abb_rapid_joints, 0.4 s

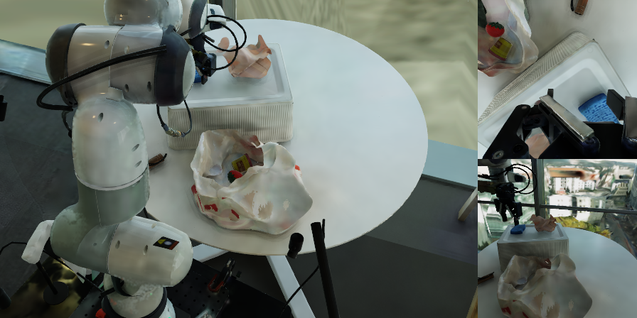R joints 15 10 7 -116 -1 130 24, 557 224 254, 5 3 -100, 4 100 4, 70. Camera -307 -410 1200, 55 31 -77, 50 -87 1
MoveAbsJ [14.6,10.2,7.2,-116.2,-0.7,129.9,24.0], vmax, fine, tool0;
g_MoveTo 70.2;

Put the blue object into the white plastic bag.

MoveAbsJ [14.9,21.4,8.7,-102.2,-3.6,129.3,5.4], vmax, fine, tool0;
g_MoveTo 76.8;
